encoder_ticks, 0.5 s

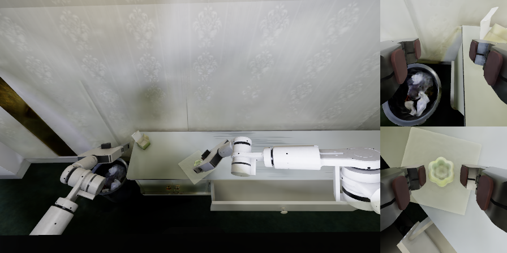R joints 147 -81 -13 72 47 -43 -149, 551 -42 24, 28 32 -91, 76 -65 0, 76. L joints -79 -89 107 -99 20 45 -27, 653 438 82, 72 2 -69, 2 -100 -1, 102. Torso joints 193. Base. Camera 62 -3 983, 63 1 -78, -1 -100 -2
3723,1124,1899,2871,2586,1556,355,76,1152,1039,3260,920,2274,2555,1745,102,193,0,0,2048

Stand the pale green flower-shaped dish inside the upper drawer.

3724,1122,1887,2865,2588,1567,360,76,1152,1039,3260,920,2274,2555,1745,102,193,0,0,2048
